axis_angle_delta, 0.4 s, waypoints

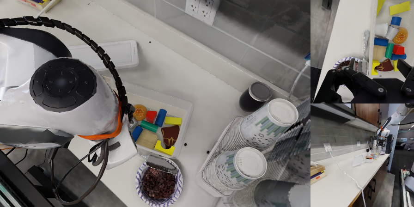R 448 -370 172, 11 4 -99, 93 35 12, 88. Camera 377 -541 700, 35 29 -89, 63 -78 -1

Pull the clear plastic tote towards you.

position: 0.4 0.0 -0.2; rotation: 0.25 0.54 -0.80 1.3; gripper: 8.7
